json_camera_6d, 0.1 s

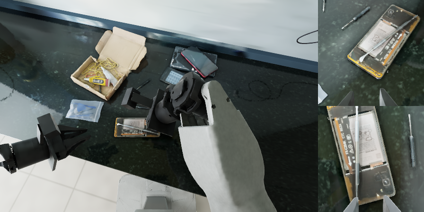R -20 37 437, -41 26 88, 24 -90 37, 21. L -209 80 415, 65 -18 74, 57 76 -32, 22. Camera 524, 0 -38 -93
{"right": {"position": [-0.020, 0.037, 0.437], "rotation": [-0.882, -0.361, -0.303, 0.238, -0.896, 0.374], "gripper": 0.021}, "left": {"position": [-0.209, 0.080, 0.415], "rotation": [0.498, -0.628, -0.597, 0.570, 0.757, -0.320], "gripper": 0.022}}

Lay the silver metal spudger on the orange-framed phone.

{"right": {"position": [-0.017, 0.034, 0.428], "rotation": [-0.880, -0.358, -0.313, 0.234, -0.899, 0.369], "gripper": 0.023}, "left": {"position": [-0.208, 0.080, 0.415], "rotation": [0.498, -0.628, -0.598, 0.570, 0.757, -0.319], "gripper": 0.023}}
